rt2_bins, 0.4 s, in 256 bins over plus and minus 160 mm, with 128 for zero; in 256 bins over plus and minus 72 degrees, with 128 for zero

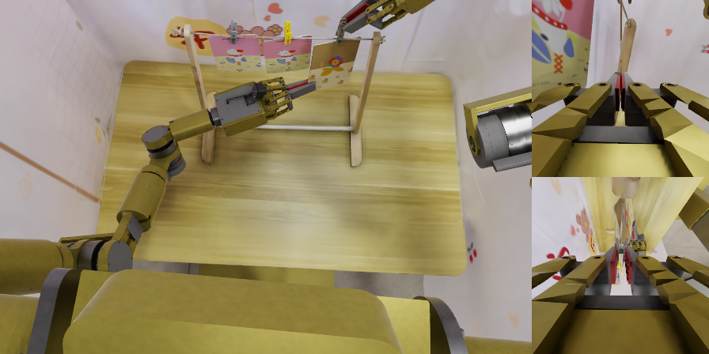R 565 -125 504, -6 57 -82, -99 -12 0, 10. L 521 -62 335, 38 -92 11, -91 -35 22, 1. Camera 66 -11 1170, 28 2 -96, 9 -100 0

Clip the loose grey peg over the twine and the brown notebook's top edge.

0 128 129 125 128 128 128 234 128 128 128 128 128 128 255
